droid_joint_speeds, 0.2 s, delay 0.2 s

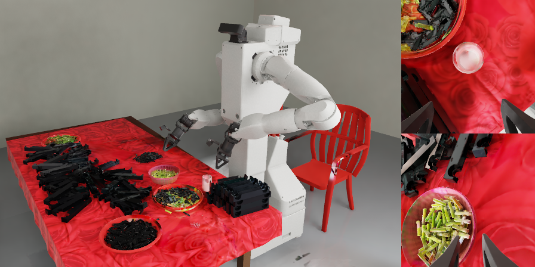R joints 21 -15 10 123 -57 -35 -43, 457 -187 136, 74 4 -67, -27 -90 -35, 23. L joints 45 72 -87 -133 81 40 -32, 347 174 153, 31 -27 -91, -67 -74 -1, 68. Camera 1347 1508 926, -52 -78 -34, -83 56 0

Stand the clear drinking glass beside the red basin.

done
